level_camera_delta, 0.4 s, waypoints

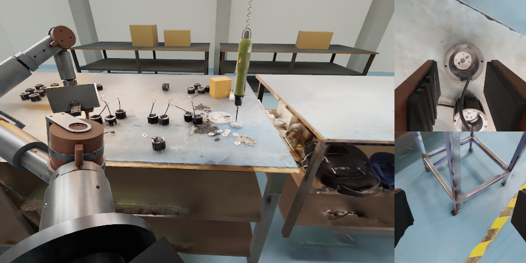R 761 777 -30, 58 64 50, 66 0 -75, 72. L -417 337 605, 7 98 -17, -92 0 -38, 31. Base. Head 49 31. Camera 437, 0 51 86, 100 0 0

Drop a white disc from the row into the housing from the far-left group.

R500500500500500500500 L555462521506487515499 B500500501
